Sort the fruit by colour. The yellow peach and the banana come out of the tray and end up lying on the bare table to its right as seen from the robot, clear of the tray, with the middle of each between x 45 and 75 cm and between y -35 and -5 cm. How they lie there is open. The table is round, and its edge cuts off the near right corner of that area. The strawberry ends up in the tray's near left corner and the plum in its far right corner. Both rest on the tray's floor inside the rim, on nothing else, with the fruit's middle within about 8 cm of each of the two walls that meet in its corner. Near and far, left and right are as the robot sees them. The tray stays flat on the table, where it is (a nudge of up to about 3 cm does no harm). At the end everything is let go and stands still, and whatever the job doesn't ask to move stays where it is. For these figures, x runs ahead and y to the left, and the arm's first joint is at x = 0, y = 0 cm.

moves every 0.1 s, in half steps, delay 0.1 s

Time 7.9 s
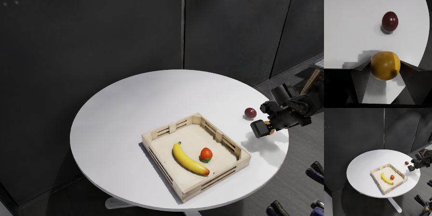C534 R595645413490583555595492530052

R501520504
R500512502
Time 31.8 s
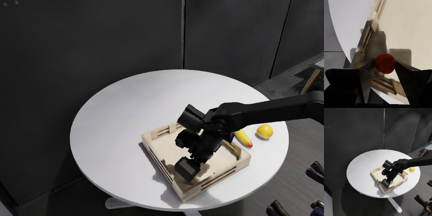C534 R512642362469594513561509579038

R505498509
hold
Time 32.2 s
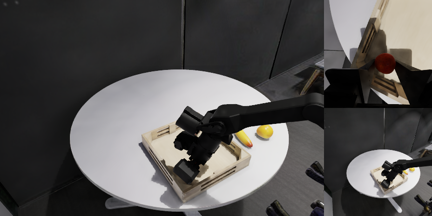C534 R512642362469594513560509579038

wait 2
R498510500
R498522502
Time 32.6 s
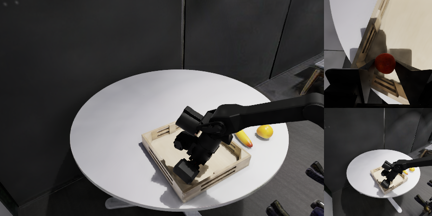C534 R511642362469594513560509579038

R498530500
R498530500
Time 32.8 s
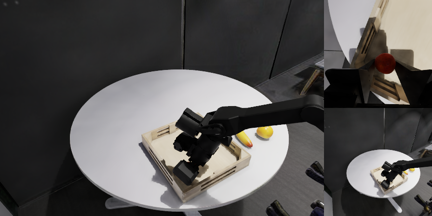C534 R511645362469594513560509579038

R498524500
R498516500
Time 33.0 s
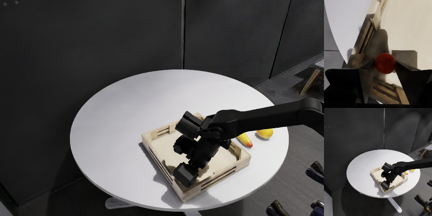C534 R511648362469594513561509579038

R500508500500500500517
R498500500500500500517
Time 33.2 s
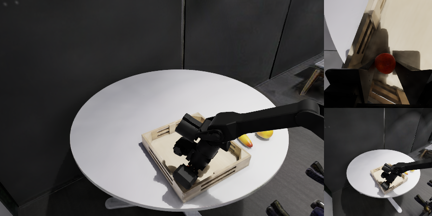C534 R511648362469594513561509579039

R500502500500500498514
hold
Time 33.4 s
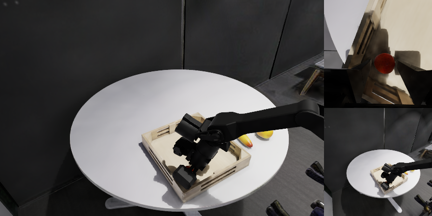C534 R511648362469594513561509579057

hold
hold
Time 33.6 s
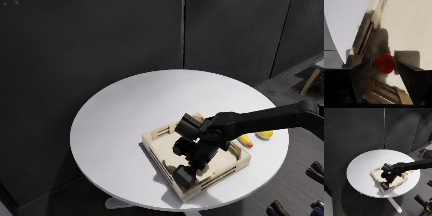C534 R511648362469594513561509579055

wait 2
R506474499
R510448500
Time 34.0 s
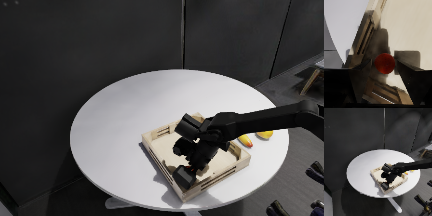C534 R511648362469594513561509579055

R518416499
R523400494
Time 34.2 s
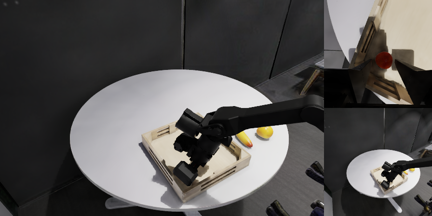C534 R512642362470594513561509579055

R534396487500500500530
R541400484500500500530
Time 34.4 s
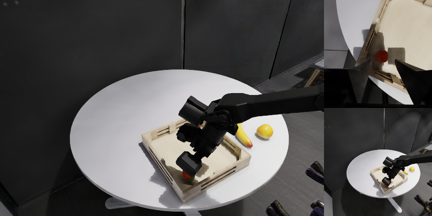C534 R515631362469594514561508579061

R526442490500500500518
R509482495
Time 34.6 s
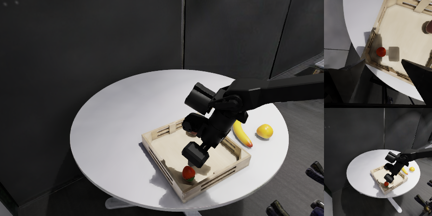C534 R518622360469594514561508579087

hold
hold
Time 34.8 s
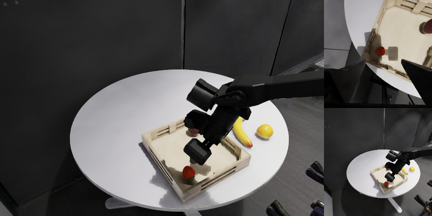C534 R519621360470594514561508579086

hold
hold
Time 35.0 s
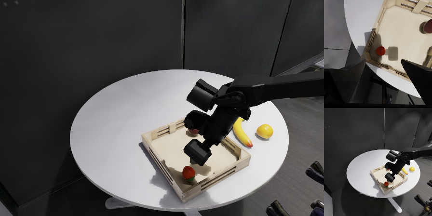C534 R519621360470594514561508579086

hold
hold
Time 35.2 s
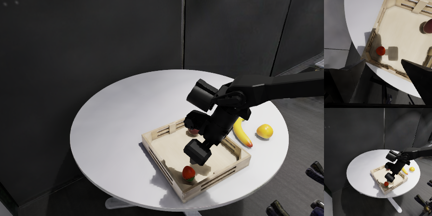C534 R519621360470594514561508579086

hold
hold
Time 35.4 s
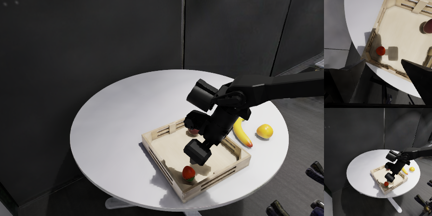C534 R519621360470594514561508579086

hold
hold
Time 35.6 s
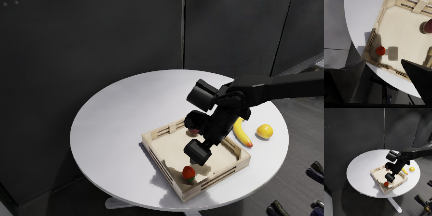C534 R519621360470594514561508579086

hold
hold
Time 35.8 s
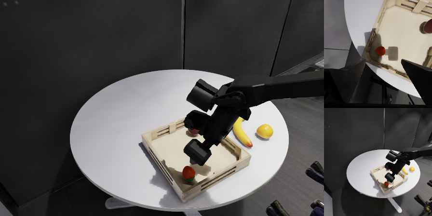C534 R519621360470594514561508579086

hold
hold
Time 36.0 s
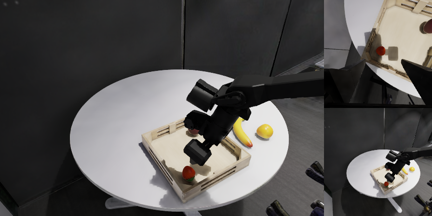C534 R519621360470594514561508579086

done
